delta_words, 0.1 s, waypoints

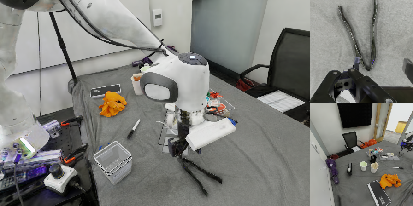R 81 510 417, 2 100 -2, -90 1 -43, 67. Camera 610, -4 56 82, 100 7 0

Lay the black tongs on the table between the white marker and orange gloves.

R right 32 down 46 near 5 tipaway 1 ccw 9 tipleft 1 open 16
